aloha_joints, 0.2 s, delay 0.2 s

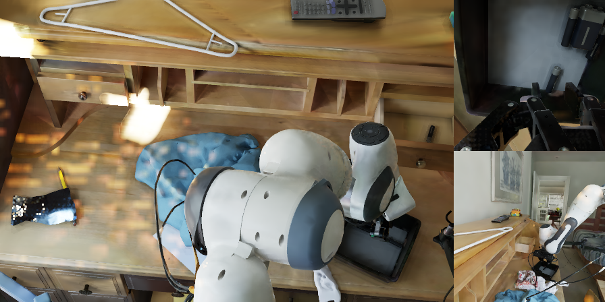R joints 24 27 -40 -127 1 152 83, 526 -201 67, -4 -28 -96, 100 -8 -2, 29. Camera -188 -26 1352, 54 14 -83, 26 -97 0
[0.423, 0.474, -0.696, -2.224, 0.016, 2.654, 1.449, 0.35]

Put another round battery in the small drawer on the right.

[0.404, 0.502, -0.683, -2.204, 0.035, 2.686, 1.462, 0.34]
